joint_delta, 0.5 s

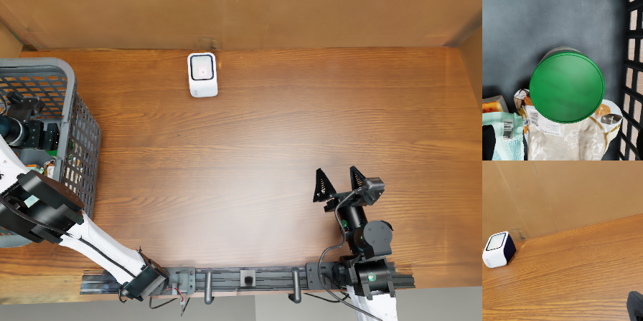R joints 5 2 0 -3 -4 18, 245 -217 181, 99 16 -6, 13 -93 -33, 99. L joints 43 127 127 -85 8 42, 350 530 166, 16 -3 -99, 1 -100 3, 88. Camera 37 40 896, 32 -3 -95, -3 -100 2

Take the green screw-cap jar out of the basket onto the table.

L485499379613492496499
